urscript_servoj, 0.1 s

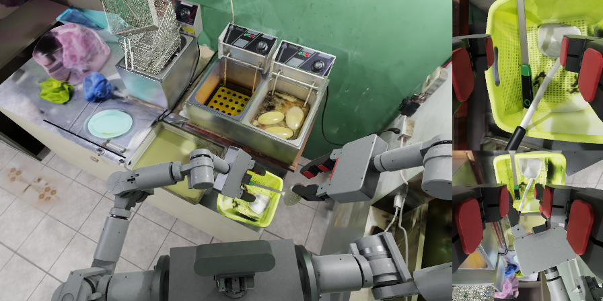R joints 81 54 -22 -90 -25 -93 0, 289 -260 399, 22 36 -91, -85 53 1, 58. L joints -8 104 -11 -72 -91 73 34, 384 -132 143, 8 -46 -88, -80 49 -33, 106. Camera -14 12 1239, 47 -2 -88, -7 -100 -2
servoj([1.4126, 0.9507, -0.3892, -1.5744, -0.4313, -1.6266, 0.0081]) # right
rq_move(115) # right
servoj([-0.1356, 1.8214, -0.1937, -1.2539, -1.5822, 1.2758, 0.6006]) # left
rq_move(0) # left

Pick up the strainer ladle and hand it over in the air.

rq_move(79) # right
servoj([-0.1235, 1.8315, -0.1807, -1.2412, -1.5735, 1.2620, 0.6046]) # left
rq_move(50) # left
